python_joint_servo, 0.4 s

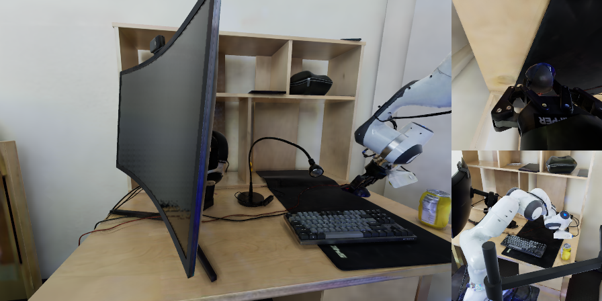R joints -37 47 14 -96 40 163 -81, 697 -300 47, 51 13 -85, -25 97 -1, 69. Camera 21 417 362, 97 -16 -17, -16 -99 1
arm.servo_j([-0.651, 0.828, 0.250, -1.674, 0.692, 2.839, -1.418])
arm.gripper.move(0.069)

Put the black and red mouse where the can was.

arm.servo_j([-0.632, 1.022, 0.168, -1.309, 0.580, 2.640, -1.326])
arm.gripper.move(0.029)
